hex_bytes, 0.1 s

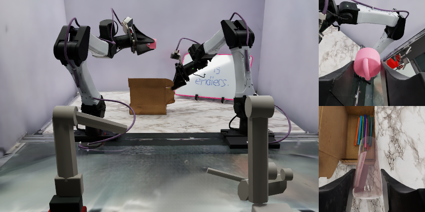R 70 323 1436, -88 47 4, 2 -5 100, 41. L -38 106 1293, 96 -15 22, 5 -71 -71, 43. Camera 461, 0 29 96, 100 0 0

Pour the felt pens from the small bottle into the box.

8038088048078007F5FFF800800800800800800FFF
